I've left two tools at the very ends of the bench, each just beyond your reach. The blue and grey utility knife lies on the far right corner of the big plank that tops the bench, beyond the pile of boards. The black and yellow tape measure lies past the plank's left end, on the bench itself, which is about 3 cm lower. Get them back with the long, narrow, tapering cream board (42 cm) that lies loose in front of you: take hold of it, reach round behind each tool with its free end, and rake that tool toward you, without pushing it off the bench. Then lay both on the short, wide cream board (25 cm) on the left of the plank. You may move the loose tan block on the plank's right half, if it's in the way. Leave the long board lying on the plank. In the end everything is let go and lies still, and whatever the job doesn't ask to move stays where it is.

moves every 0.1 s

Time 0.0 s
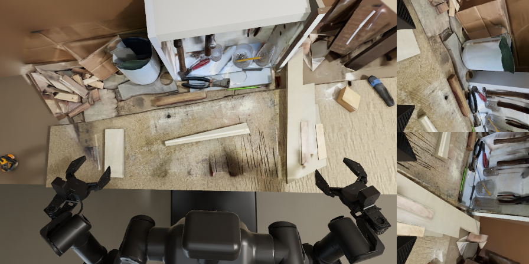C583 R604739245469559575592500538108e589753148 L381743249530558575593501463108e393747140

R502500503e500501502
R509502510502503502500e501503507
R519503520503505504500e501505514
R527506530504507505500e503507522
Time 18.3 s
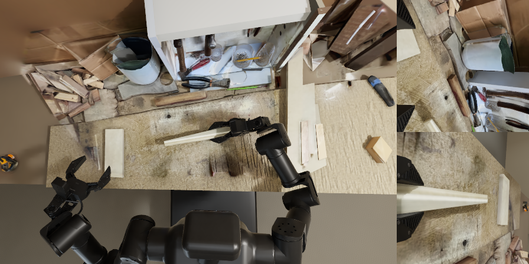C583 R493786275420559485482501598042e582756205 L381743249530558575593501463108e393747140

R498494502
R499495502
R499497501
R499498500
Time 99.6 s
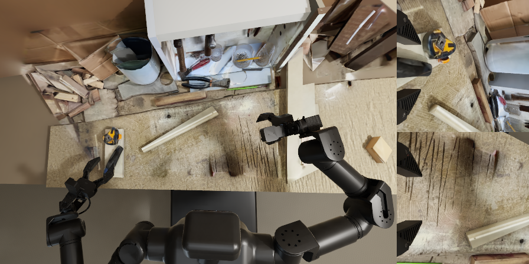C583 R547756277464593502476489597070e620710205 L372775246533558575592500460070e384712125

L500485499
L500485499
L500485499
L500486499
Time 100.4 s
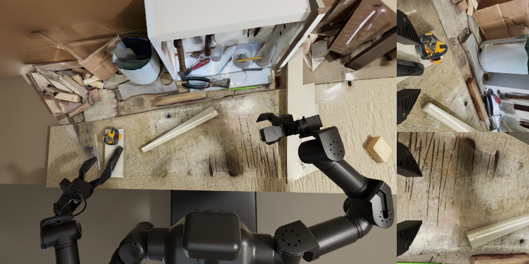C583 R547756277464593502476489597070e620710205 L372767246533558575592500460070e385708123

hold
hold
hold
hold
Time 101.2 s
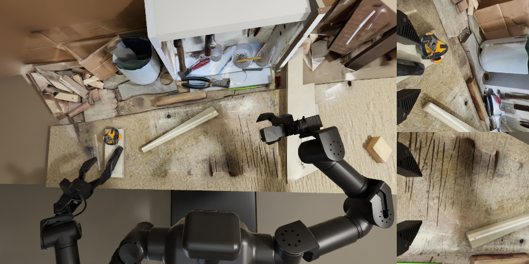C583 R547756277464593502476489597070e620710205 L372767245533558575592500460070e385708123

hold
hold
hold
hold
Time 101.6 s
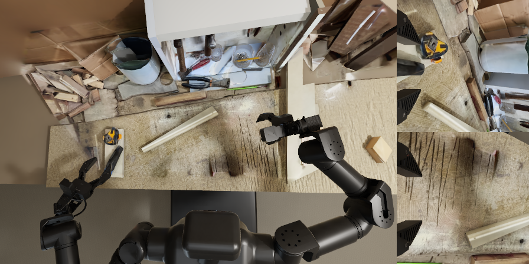C583 R547756277464593502476489597070e620710205 L372767245533558575592500460070e385708123

done
